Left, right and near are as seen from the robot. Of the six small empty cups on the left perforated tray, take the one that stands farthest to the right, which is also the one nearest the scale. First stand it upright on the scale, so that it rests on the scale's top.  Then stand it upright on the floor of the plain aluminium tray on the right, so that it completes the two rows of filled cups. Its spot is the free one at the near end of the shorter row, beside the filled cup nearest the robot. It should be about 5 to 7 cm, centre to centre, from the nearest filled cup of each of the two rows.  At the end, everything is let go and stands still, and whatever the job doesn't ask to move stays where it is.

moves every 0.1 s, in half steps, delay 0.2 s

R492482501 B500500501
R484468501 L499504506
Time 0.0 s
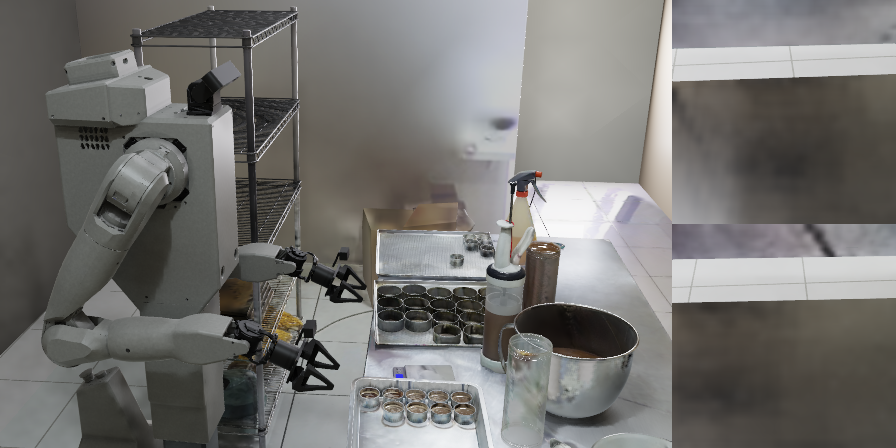C520 R499738638592537486485501401088e343727667 L520741754591538484483498401089e363728775 E500551

R483440505499498504500 L499504506
R483430507499494508500 L499504504
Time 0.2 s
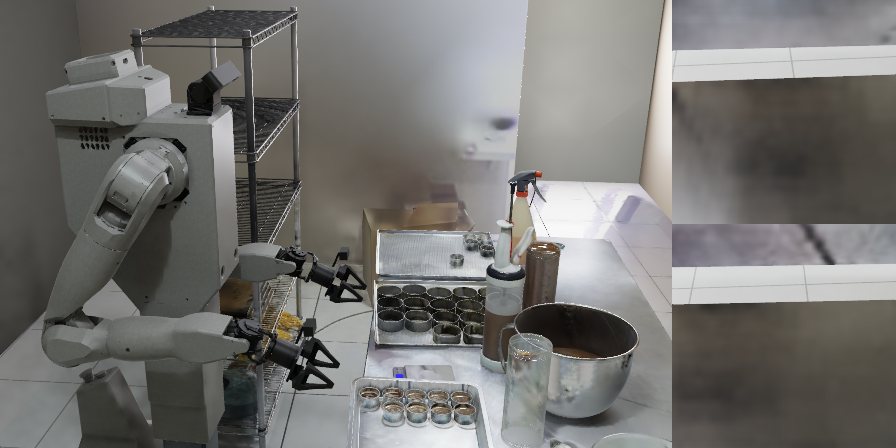C520 R499736638592536486485501401088e343727667 L520741754591538484483498401089e363728775 E500551

R496400511497492507500 L499504504
R504382510497492507500
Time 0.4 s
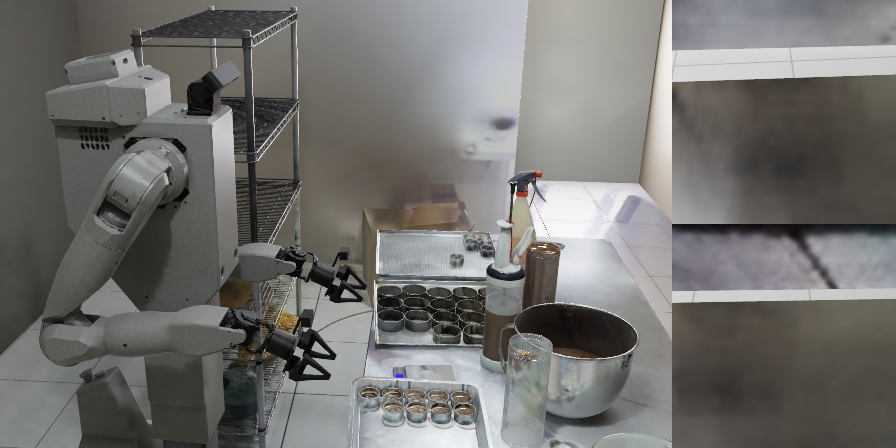C520 R497731640591539488486501401088e342727666 L520741754591538484483498401089e363728775 E500551

R525372530497490507500e582536458
R537378551497488505500e598520314
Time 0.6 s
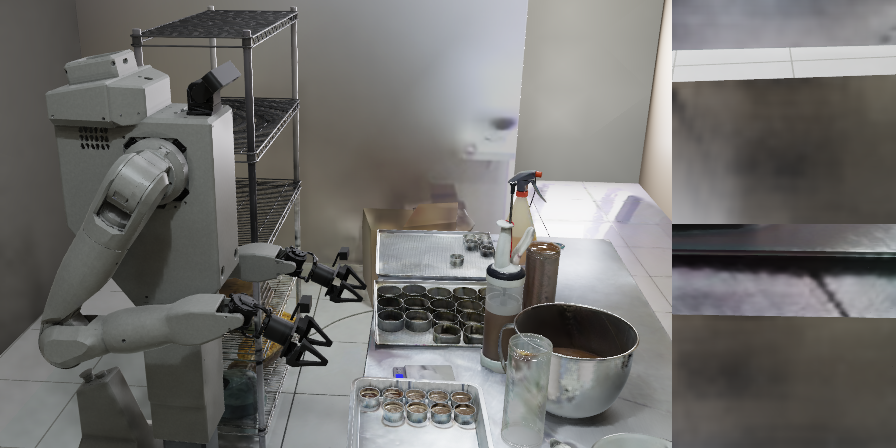C520 R496725641590542490489501401088e342727664 L520741754591538484483498401089e363728775 E500551

R533418539496492503500
R546446561494490511500e620482236
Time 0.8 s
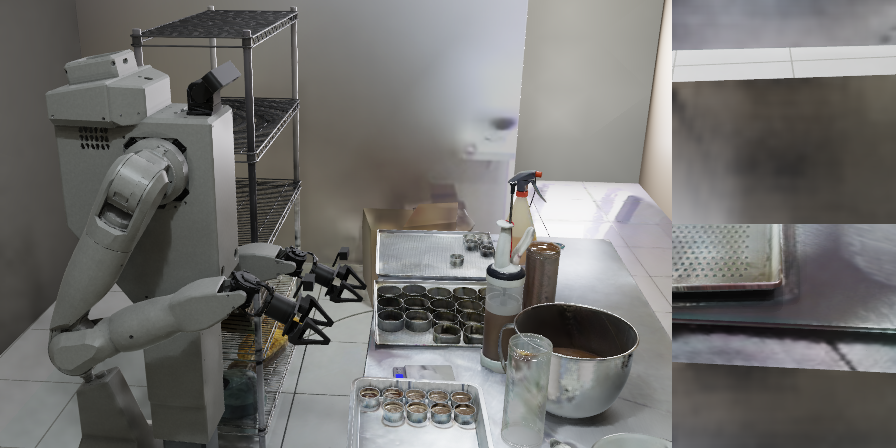C520 R498710645590544494493500400088e350730659 L520741754591538484483498401089e363728775 E500551

R564452597493486517500e683474230
R589460640493480519500e741474261
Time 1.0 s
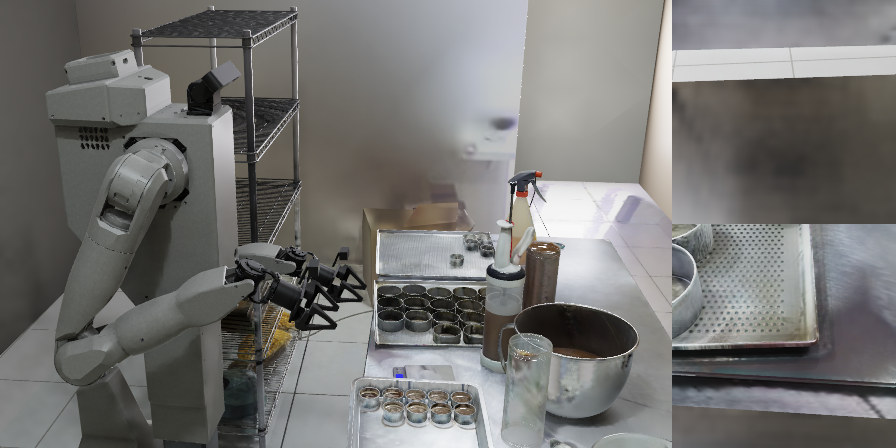C520 R500706647591542495494502400088e354732652 L520741754591538484483498401089e363728775 E500551

R606468657488480524500e784472298
R619486675484478529500e792454354
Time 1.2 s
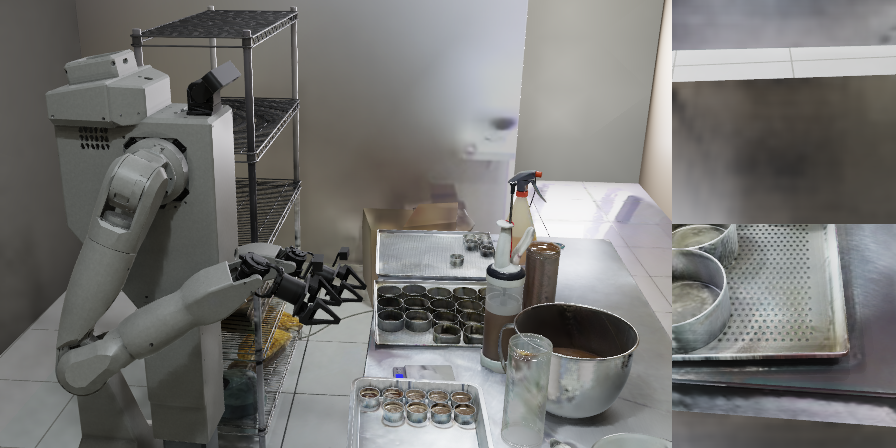C520 R503703653590544498496503400088e361731639 L520741754591538484483498401089e363728775 E500551

R631496698483474533500e794436404
R642500716481472535500e797418444
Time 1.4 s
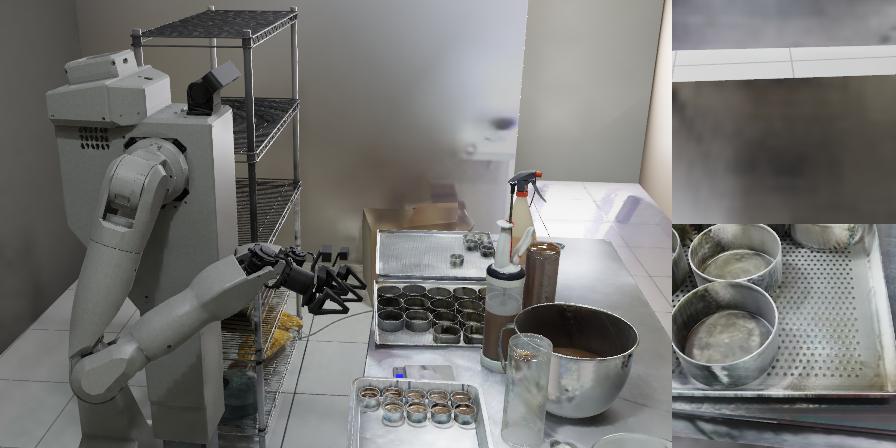C520 R507701659589545501499504400088e370731631 L520741754591538484483498401089e363728775 E500551

R655508730480470538500e802408478 L500488500
R665522745478468538500e805402508 L500490498
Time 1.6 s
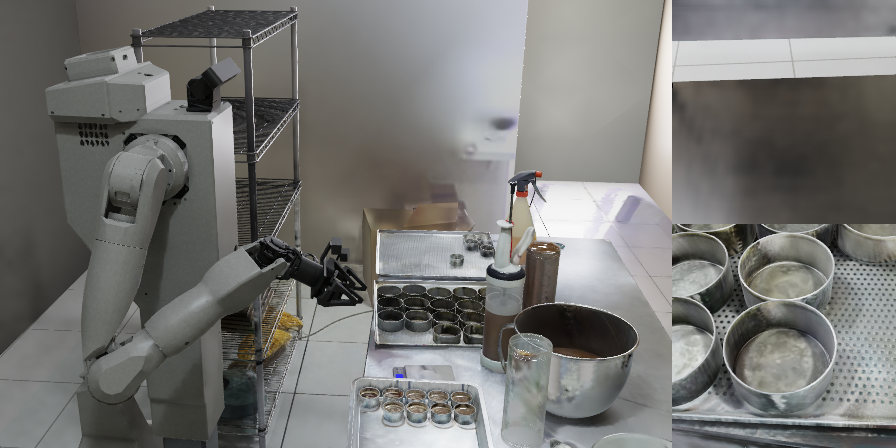C520 R512699667588547505503505400088e380729628 L521742754591538484483498401089e363725775 E500551

R673532760476466538500e808396538
R681538771476466538500e810388566 L500506500
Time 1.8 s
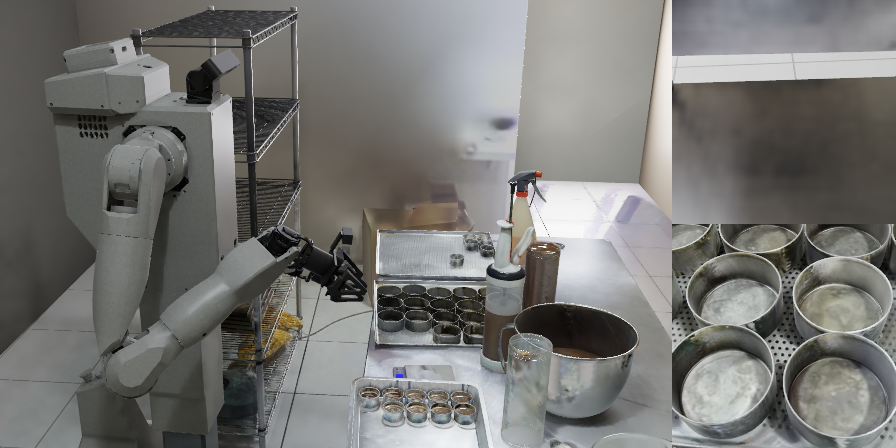C520 R517696675586551508507505400088e389724627 L521741755591537484483498401089e363720775 E500551

R687542784478464538500e817392585 L500504498
R693546793477464536500e823396604 L500504498
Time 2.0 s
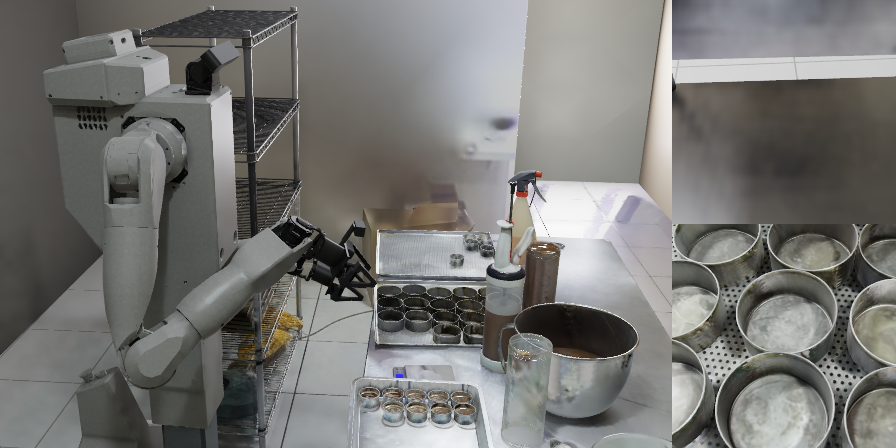C520 R522695681584554510509505401088e396720626 L521741755591538484484498401089e363716775 E500551

R698548800477464536500e826394624 L500504498
R703542808477464534500e832378635 L500510500e500502498
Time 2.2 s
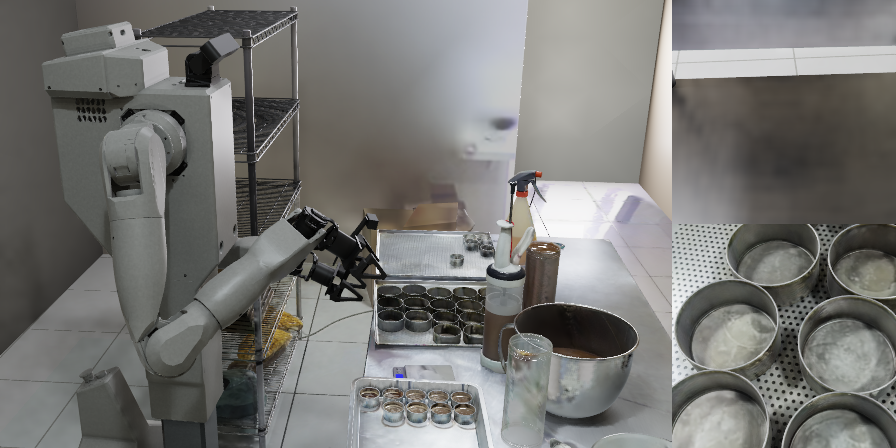C520 R529695693579559514515504401088e409714629 L520741755591538484484498401089e363711775 E500551

R708534813479464534500e829364654 L500510498e500508500
R710526811481464531500e820352663 L500506500e500512500
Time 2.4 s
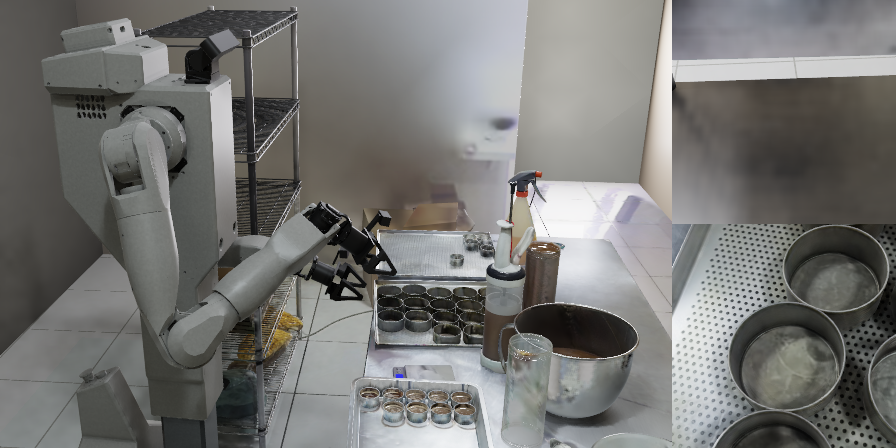C520 R535697703576563517519504402088e419711632 L520740755591538484483498401089e363709775 E500551

R712520808480466529500e810334677 L500506500
R709522791480468528500e791320674 L500506502
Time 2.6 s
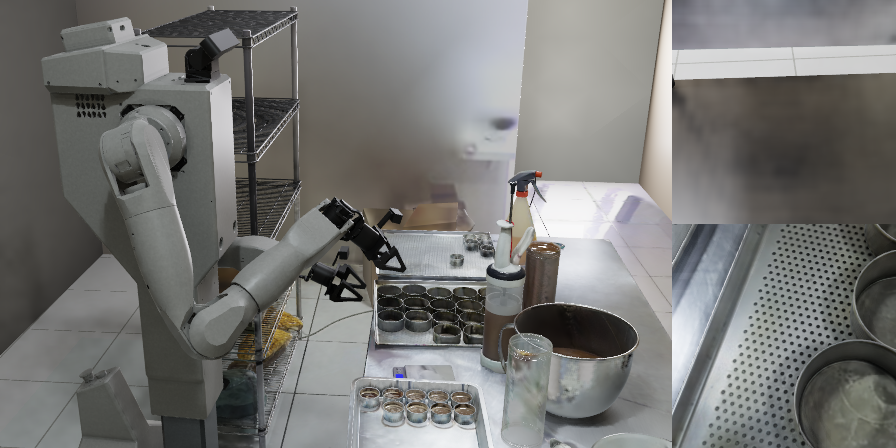C520 R540699711573566520523504403088e427708635 L520741755591538484483498401089e363709775 E500551

R706522773482470525500e775310673 Le500508500
R695528742483474521500e748312657 L500494500e498512500
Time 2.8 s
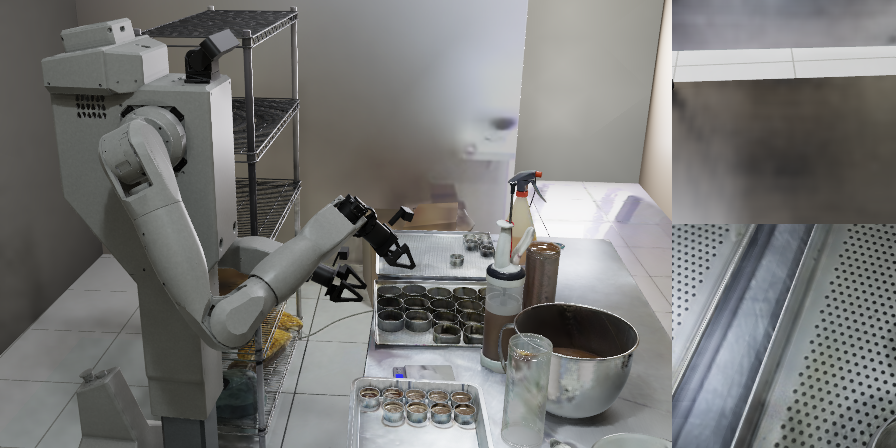C520 R546702720569569522527504404088e437705639 L520741755591538484483498401089e363710775 E500551

R683534708485478519500e721316643
R663532668484482515500e692324621 L498506502
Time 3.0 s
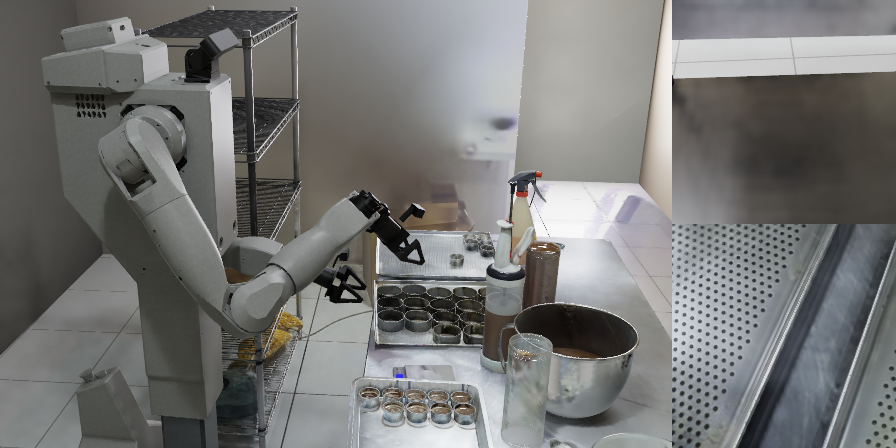C520 R555704733565572525532504405088e450699645 L520741755591538484483498401089e363709775 E500551

R645522633485488508500e664336599 L498508502
R623510596488492504500e630362580 L500504500
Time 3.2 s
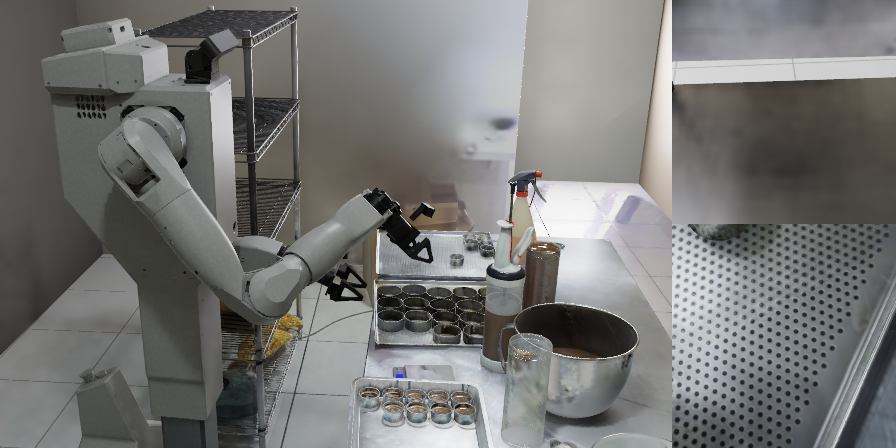C520 R561707743560575527536504407088e459693650 L521740754591538484483498401089e363710775 E500551

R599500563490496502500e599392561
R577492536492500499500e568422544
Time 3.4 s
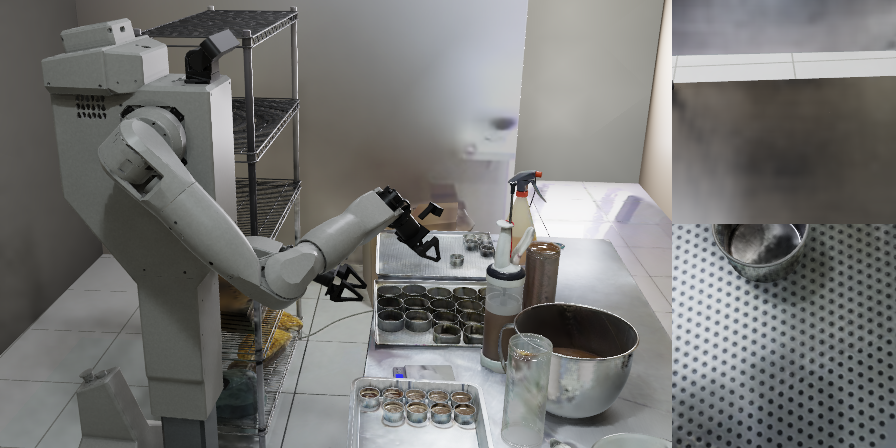C520 R565709749558577528538504408088e465688654 L521741754591538484483498401089e363710775 E500551

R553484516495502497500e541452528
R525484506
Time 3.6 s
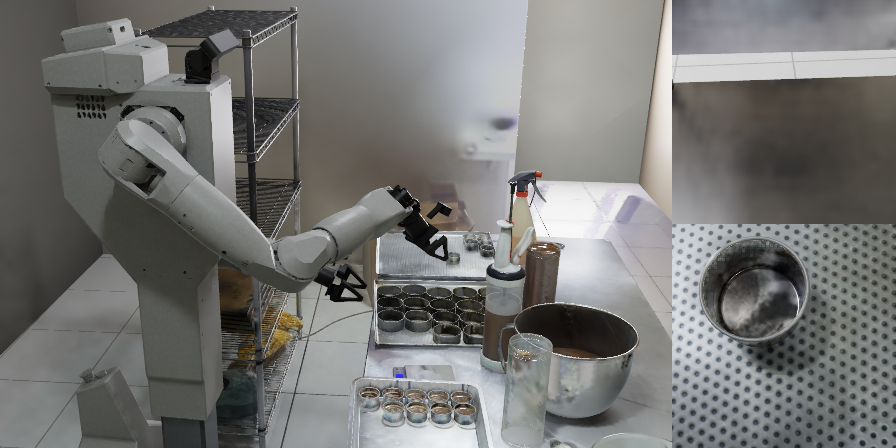C520 R571711755556578527541503409088e472680658 L521741755591538484483498401089e363710775 E500551

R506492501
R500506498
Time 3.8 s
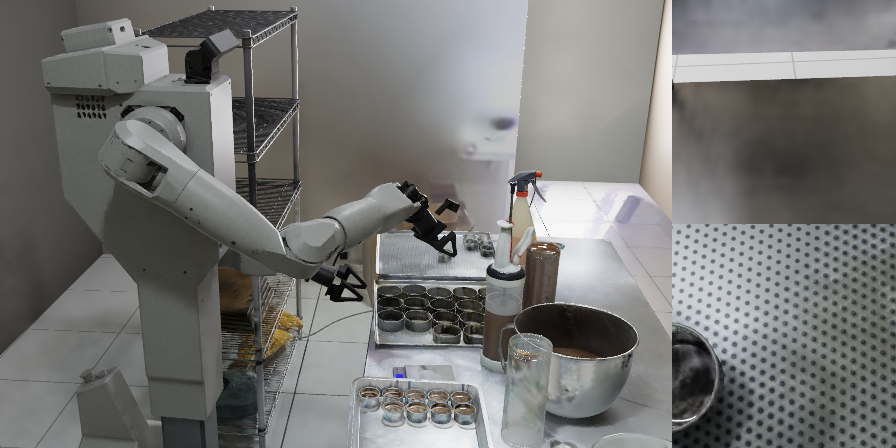C520 R578708758557578525540500408088e477674662 L521741755591538484483498401089e363710775 E500551

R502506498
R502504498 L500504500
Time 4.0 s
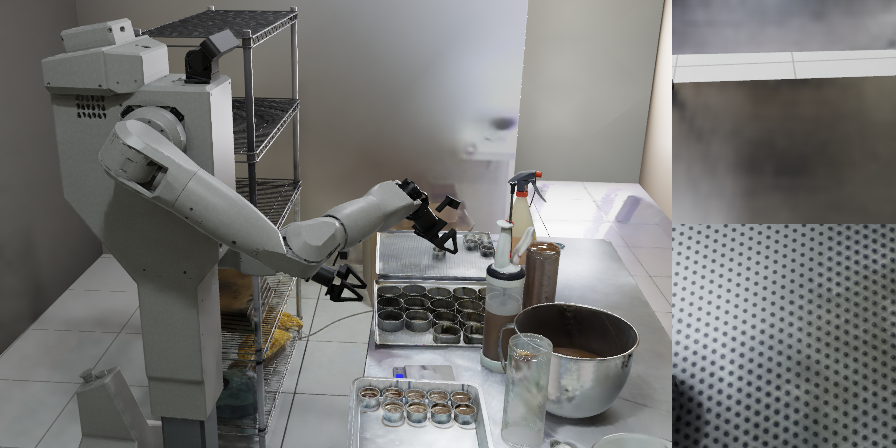C520 R578707758557578526540501408088e477673662 L521741755591538484483498401089e363710775 E500551

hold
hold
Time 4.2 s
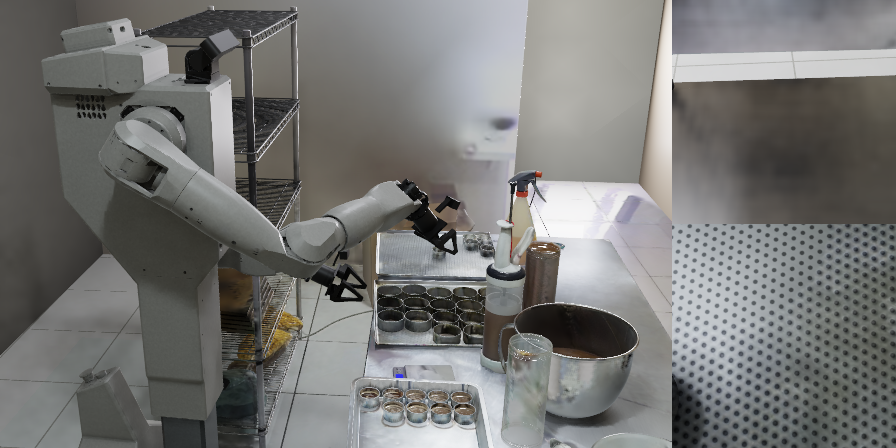C520 R578708758557578526540500408088e477673662 L520741755591538484483498401089e363710775 E500551

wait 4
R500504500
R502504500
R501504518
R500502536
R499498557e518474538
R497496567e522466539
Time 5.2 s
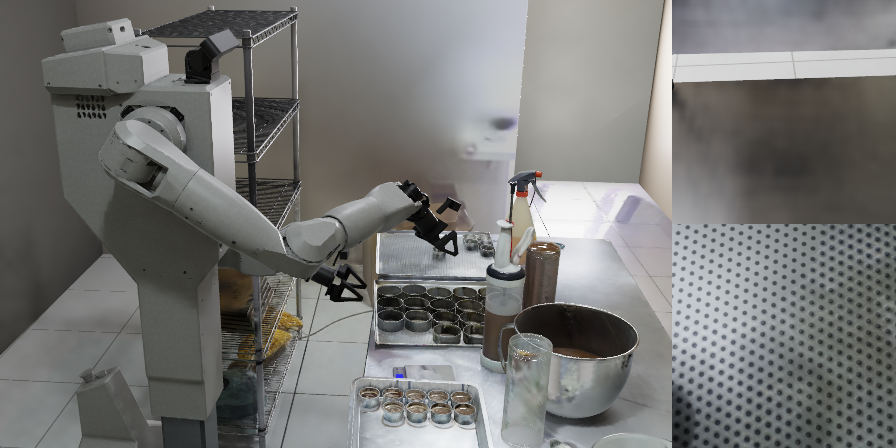C520 R578709758557578524539500408088e477673663 L520741755591538484483498401089e363710775 E500551

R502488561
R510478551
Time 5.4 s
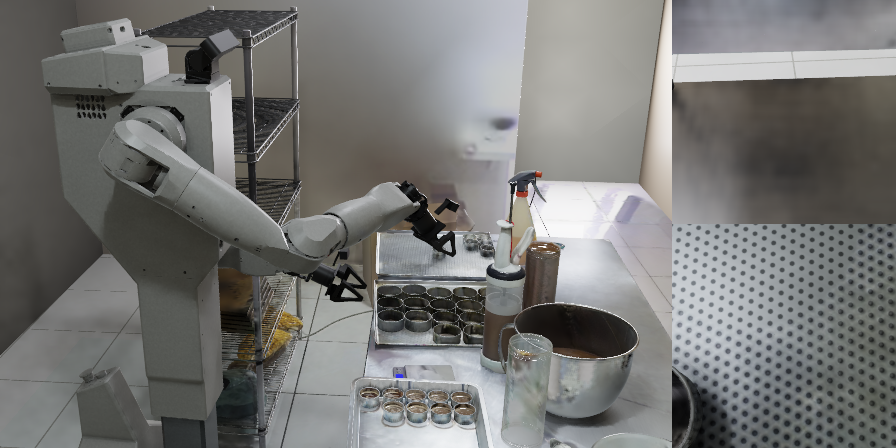C520 R577711764556579525540500408088e478672667 L520741755591538484483498401089e363710775 E500551

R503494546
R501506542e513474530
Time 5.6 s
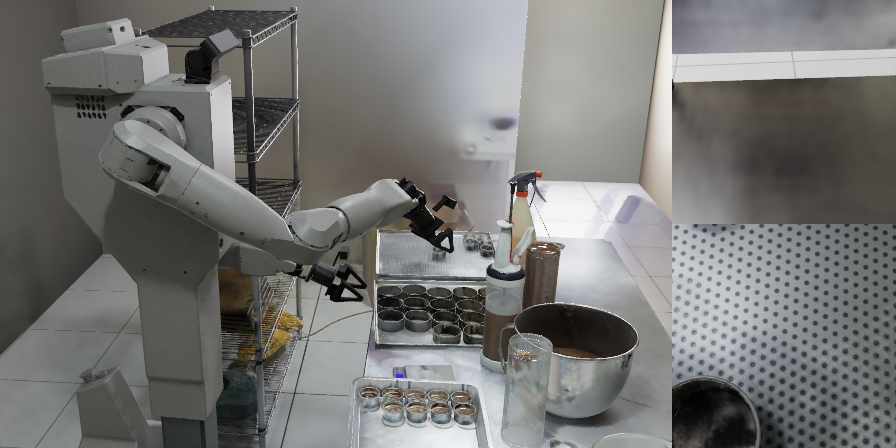C520 R577710769557579525540500408088e479669671 L520741755591538484483498401089e363710775 E500551

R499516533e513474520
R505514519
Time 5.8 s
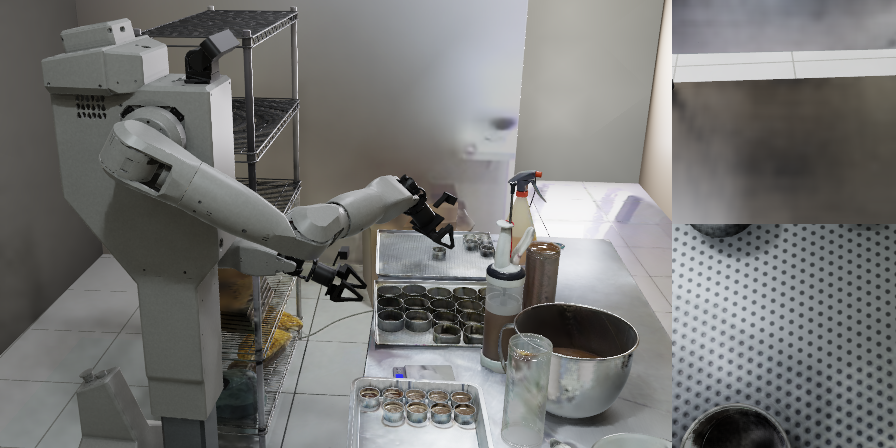C520 R577710773557578525539500408088e480667674 L520741755591538484483498401089e363710775 E500551

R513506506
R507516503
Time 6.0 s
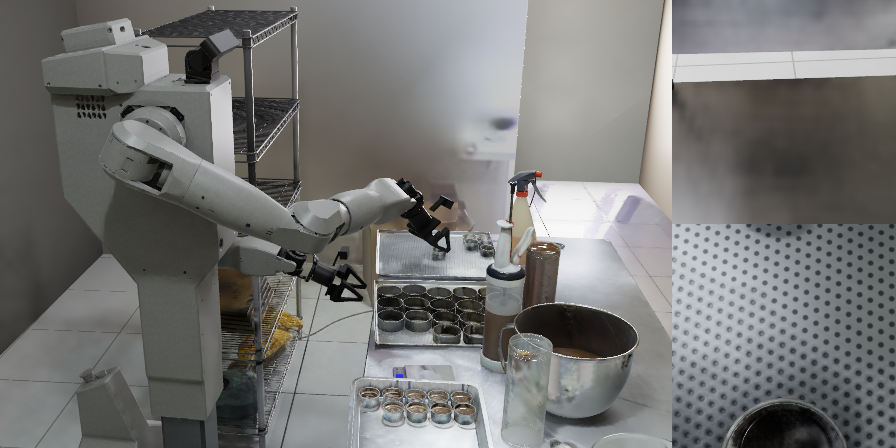C520 R576713776556579525540501408088e481666676 L520741755591538484483498401089e363710775 E500551

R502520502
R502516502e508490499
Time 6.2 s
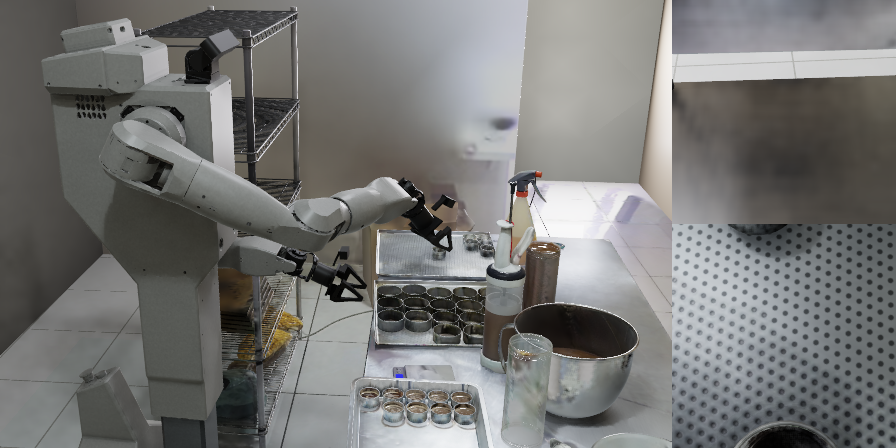C520 R577713777557578525540501408088e481665677 L520741755591538484483498401089e363710775 E500551

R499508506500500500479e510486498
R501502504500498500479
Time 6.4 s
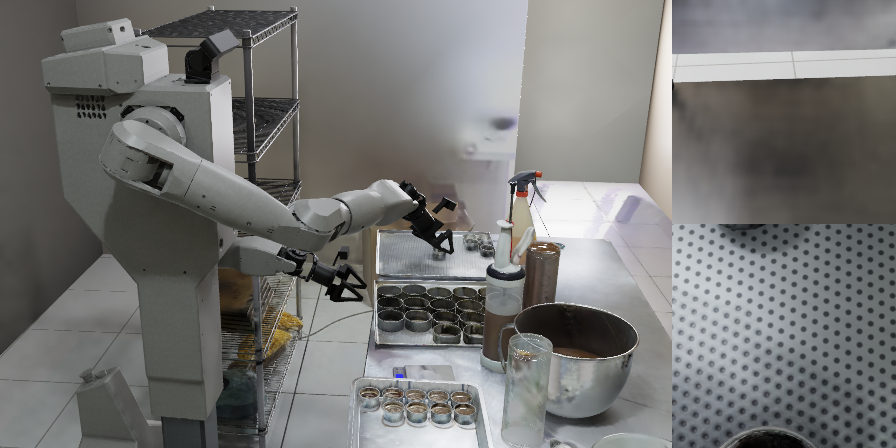C520 R578715776557578525539500408088e481665677 L520741755591538484483498401089e363710775 E500551

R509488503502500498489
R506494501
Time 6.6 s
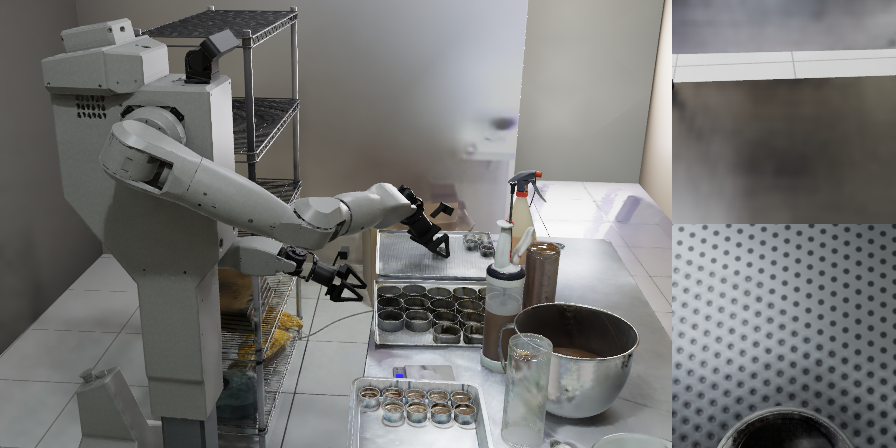C520 R576718776556579525540500408079e481664677 L520741755591538484483498401089e363710775 E500551

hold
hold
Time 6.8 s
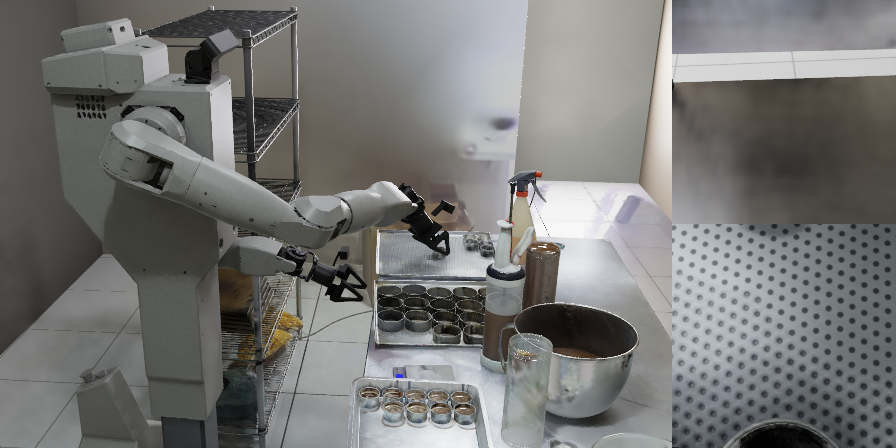C520 R577717776557579525540500408066e482663677 L520741755591538484483498401089e363710775 E500551

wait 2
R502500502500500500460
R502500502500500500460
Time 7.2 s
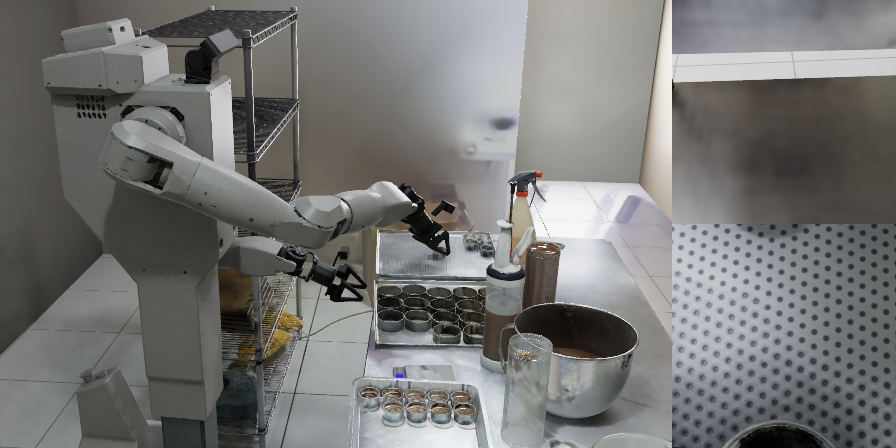C520 R577717776557579525540500408066e482663677 L520741755591538484483498401089e363710775 E500551

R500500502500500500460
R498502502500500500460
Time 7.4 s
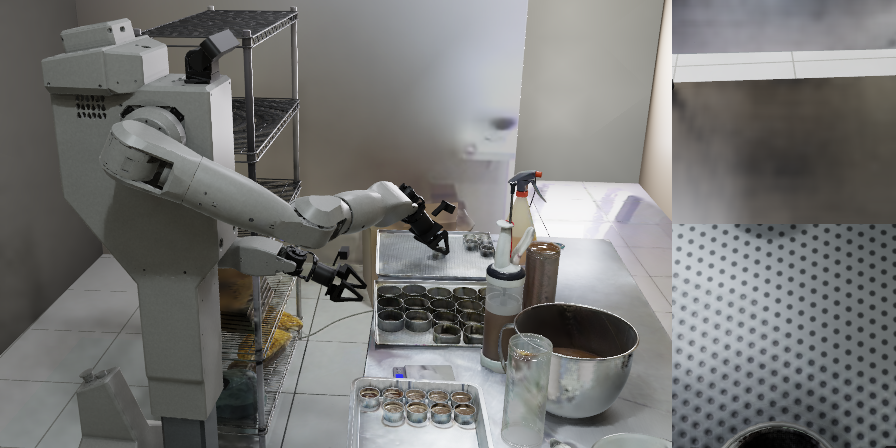C520 R577717776557579525540500408054e482663677 L520741755591538484483498401089e363710775 E500551

R498504500500500500460
R498504500500500500460
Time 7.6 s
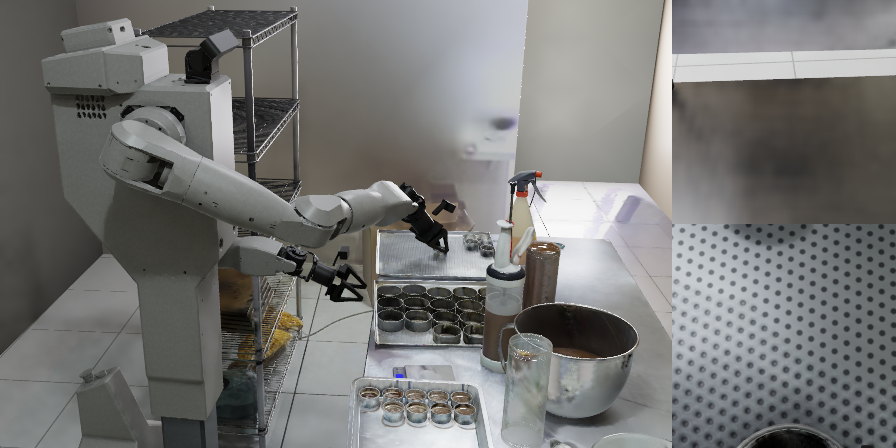C520 R578716776557578525540500408040e482663677 L520741755591538484483498401089e363710775 E500551

R497490496
R497474494
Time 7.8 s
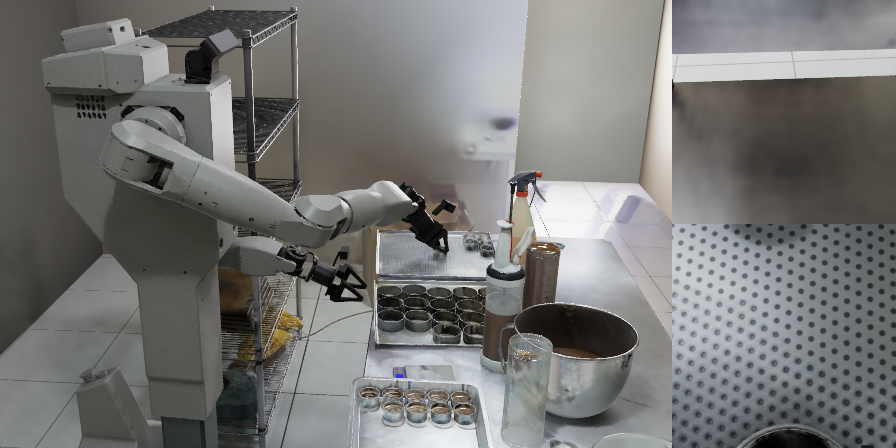C520 R578716776557578525540500408040e482663677 L520741755591538484483498401089e363710775 E500551

R491452483
R493438467
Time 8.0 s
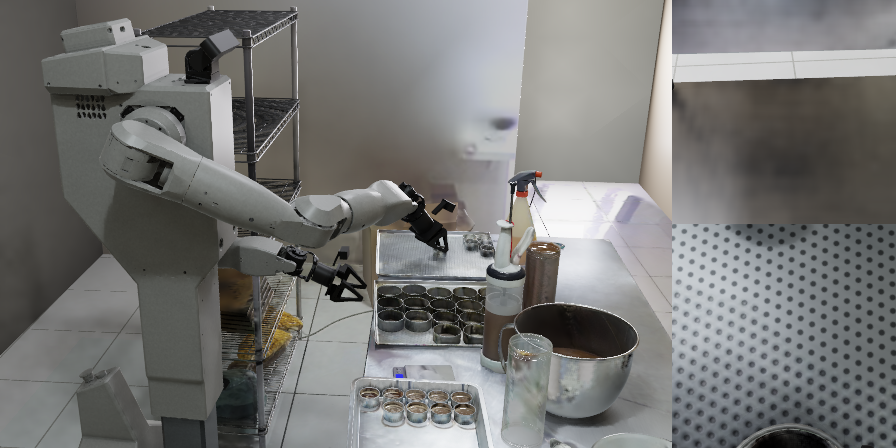C520 R577715777557578525539500408040e482663677 L520741755591538484483498401089e363710775 E500551

R491436433500504500490
R491444404500506500490e513486395
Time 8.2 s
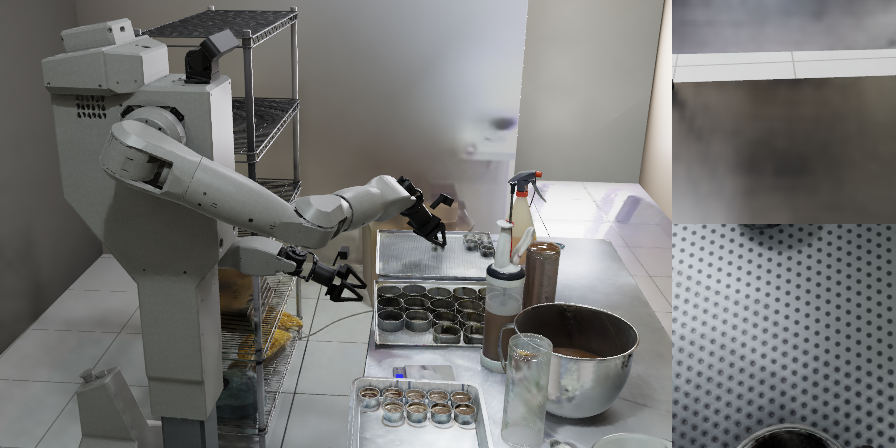C520 R576710776557578525540501408040e483663674 L520741755591538484483498401089e363710775 E500551

R486472373500508500490e505492368
R490490348498510498490
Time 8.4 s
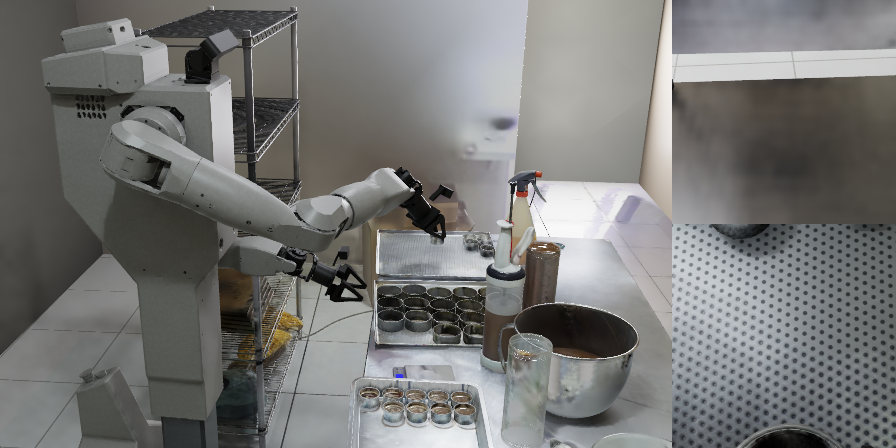C520 R574703771557578525539501408040e484662667 L520741755591538484483498401089e363710775 E500551

R491498333498514498490e480508353
R481508331498514500490e470504351
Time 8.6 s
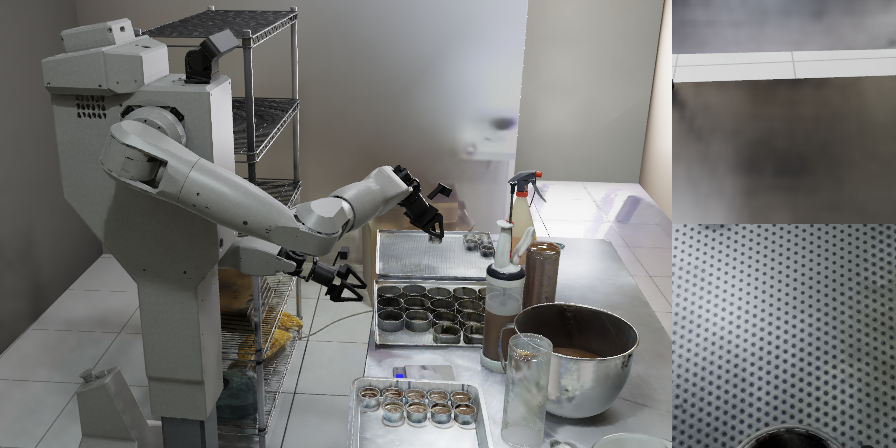C520 R572699760557578524537501407040e484661655 L520741755591538484483498401089e363710775 E500551

R475508330500514500490e462500350
R474508324500514500490e455496347
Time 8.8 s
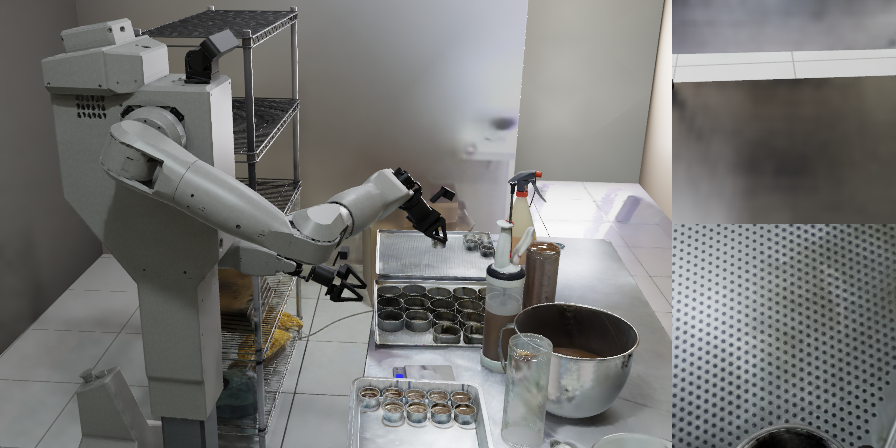C520 R573698750559578522534500406040e484661647 L520741755591538484483498401089e363710775 E500551

R474506316500516500490e447492346
R473508308498516500490e437488348
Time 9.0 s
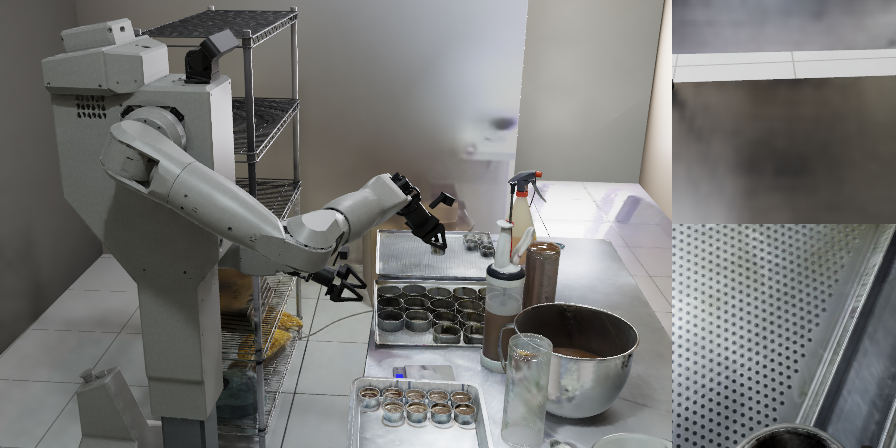C520 R570698735559578520531501405040e481660633 L520741755591538484483498401089e363710775 E500551

R472506302498518500490e429484349
R470506300498518500490e422480353
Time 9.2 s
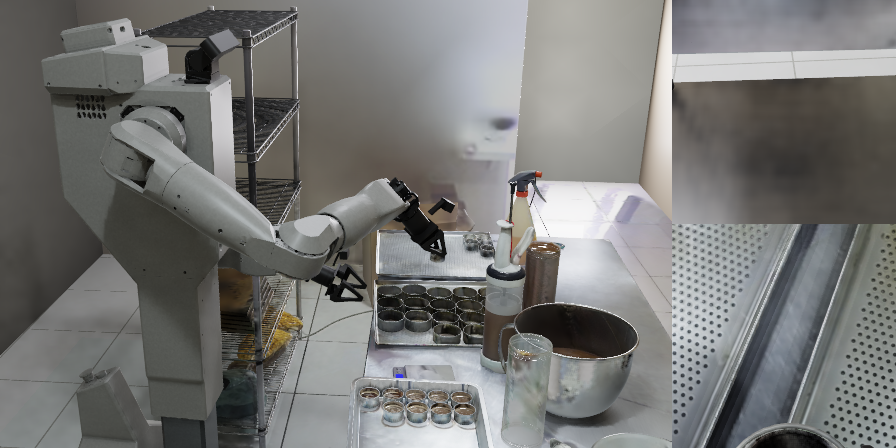C520 R569698723560578518527501404040e477660623 L520741755591538484483498401089e363710775 E500551

R470506298500518500490e414478358
R467504297500520500490e409476363
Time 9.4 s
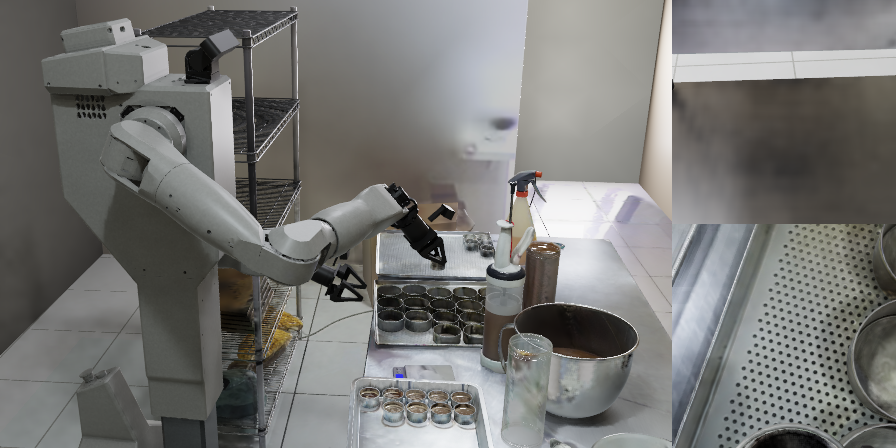C520 R567698710561578515524500403040e473658613 L520741755591538484483498401089e363710775 E500551

R467504295500520500490e402474368
R467506293500520500490e397472375
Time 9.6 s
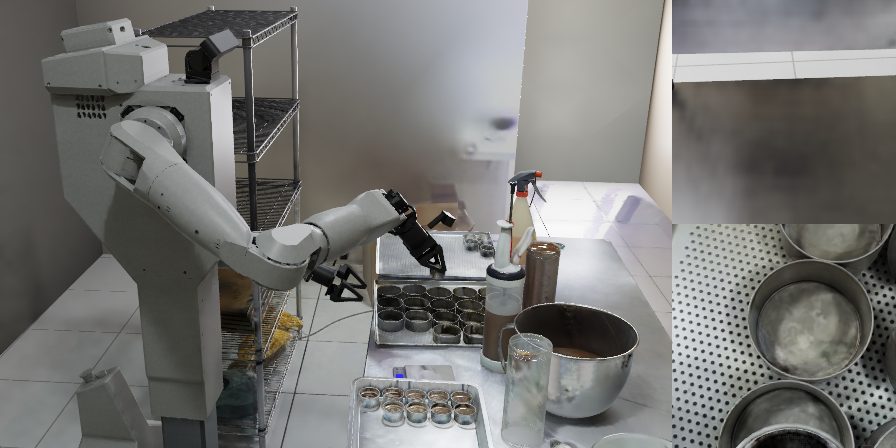C520 R565698696561578512519500402040e467657603 L520741755591538484483498401089e363710775 E500551

R467504293500520500490e392472384
R467502293500520500490e389470392
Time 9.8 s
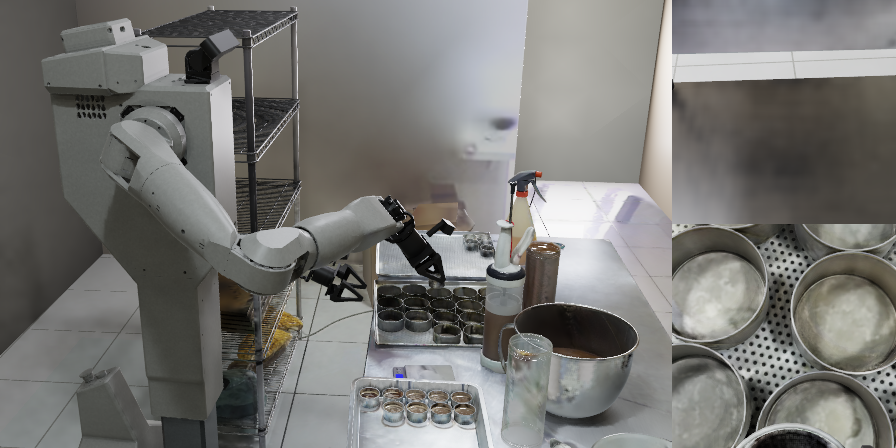C520 R563699683562578510515500401040e461655594 L520741755591538484483498401089e363710775 E500551

R467502295498520500490e387470401
R465504297498518502490e388468411
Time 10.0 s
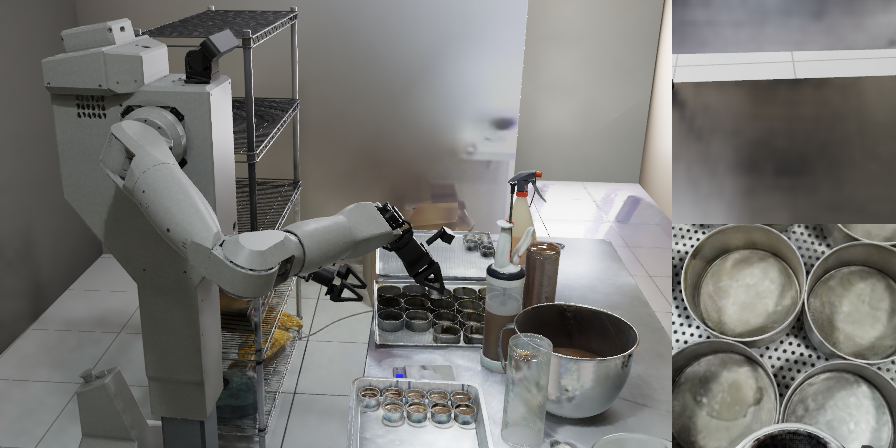C520 R561699672562578508512500401040e456653588 L520741755591538484483498401089e363710775 E500551

R466504301498516500490e390468420
R465506307498516500490e394468430
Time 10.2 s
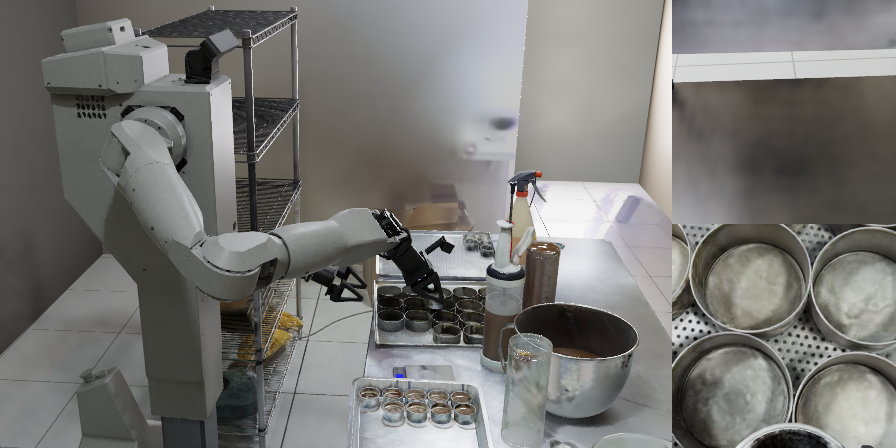C520 R559698654562578504506501400040e446650579 L520741755591538484483498401089e363710775 E500551

R468506325498514502490e406472442
R471508345498512502490e418476456
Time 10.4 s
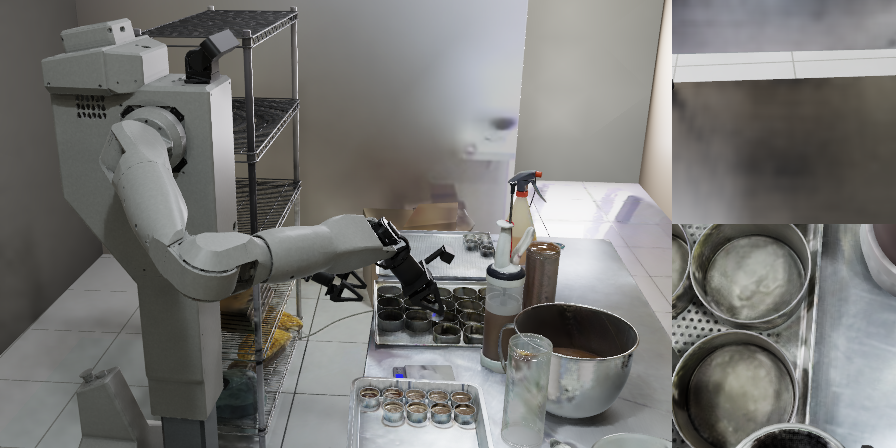C520 R557698639563578502502501400040e437647572 L520741755591538484483498401089e363710775 E500551

R478512378498512500490
R481518406498510502490
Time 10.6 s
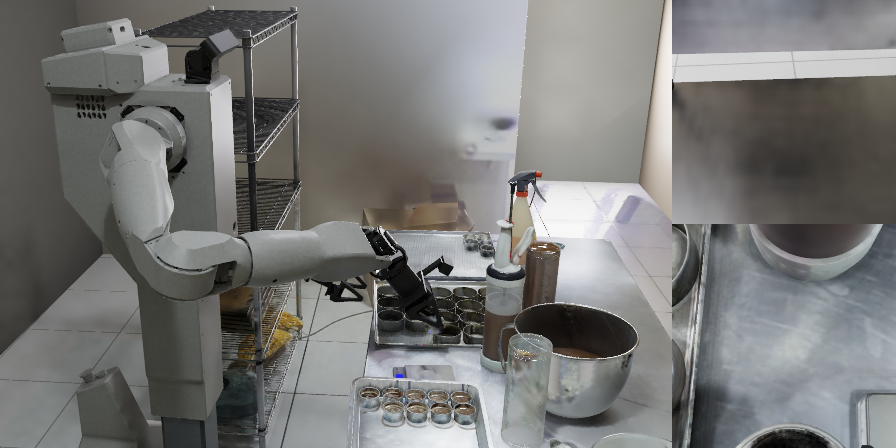C520 R554698623563578500498501400040e429644567 L520741755591538484483498401089e363710775 E500551

R484530440
R491536455
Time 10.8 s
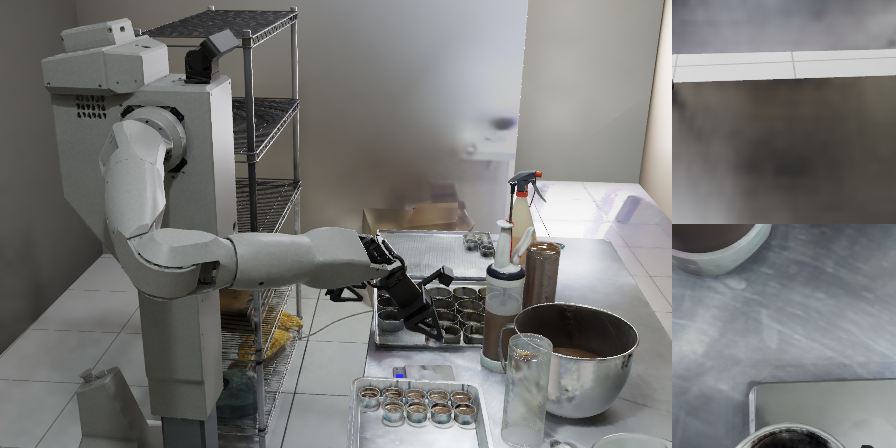C520 R553698613563578496494500400040e424643565 L520741754591538484483498401089e363710775 E500551

R494538473
R494534489
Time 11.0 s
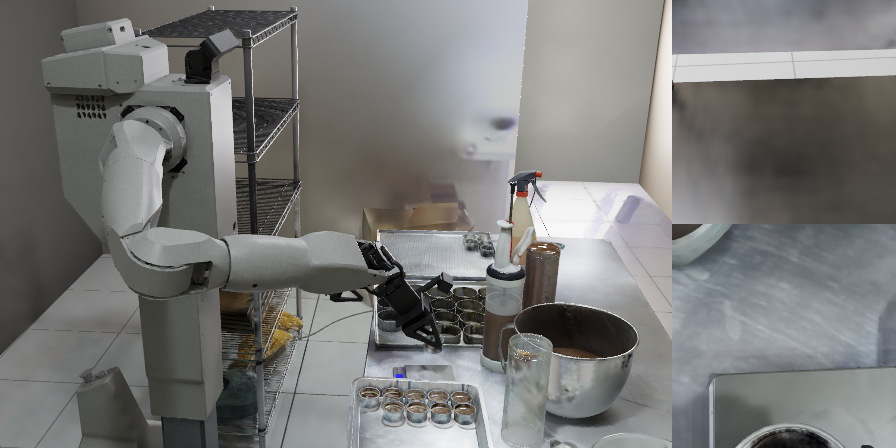C520 R552699607562578496493501400040e421642563 L521741754591538484483498401089e363710775 E500551

R498518498
R498510500
